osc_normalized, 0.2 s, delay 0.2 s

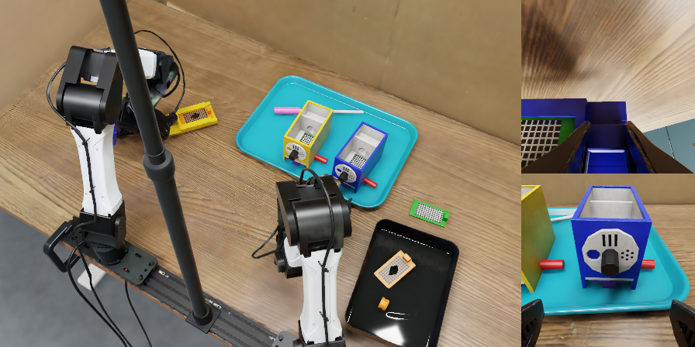R 360 -96 61, 96 -6 -29, -6 -100 1, 89. L 261 427 70, -32 48 -82, -86 -50 4, 26. Camera -259 -285 1067, 48 29 -83, 51 -86 -1

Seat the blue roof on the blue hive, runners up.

[-0.005, 0.005, 0.000, -0.004, 0.005, -0.003, -1.00, 0.057, -0.152, 0.060, -0.137, -0.028, -0.047, 1.00]
